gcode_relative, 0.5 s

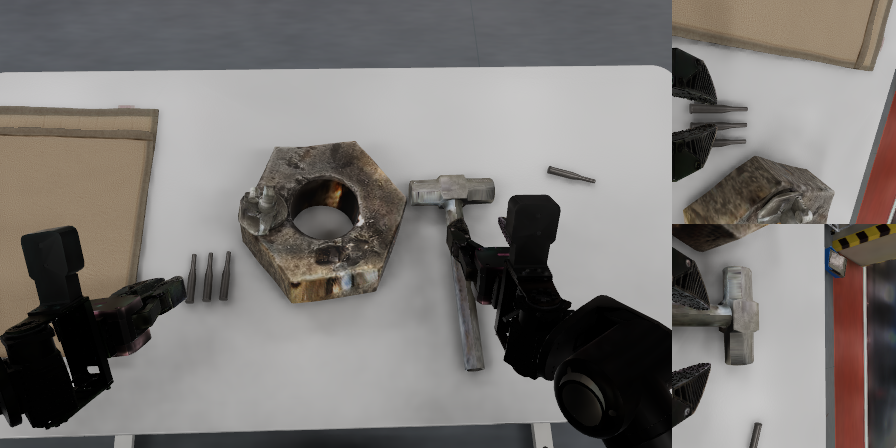R 515 -233 70, 80 -1 -61, -1 -100 0, 51. L 424 200 77, 62 -25 -75, -1 -95 31, 20. Camera 149 -4 864, 42 -3 -91, -2 -100 2

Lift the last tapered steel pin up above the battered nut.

T1 G91 G1 X31.8 Y-57.8 Z0.5 A1.0 B1.5 C-11.9 S36.1
T2 G91 G1 X-5.5 Y-8.6 Z20.2 A1.7 B-1.2 C-1.4 S27.9
